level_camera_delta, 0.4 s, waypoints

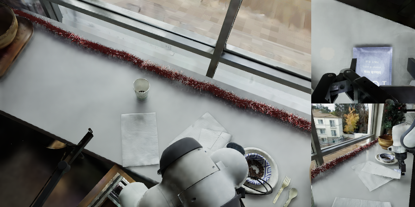R 288 1249 187, -4 96 -27, -100 -2 7, 79. Camera 1270, 1 89 45, 100 -1 0

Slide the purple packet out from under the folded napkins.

R507522504501501498501
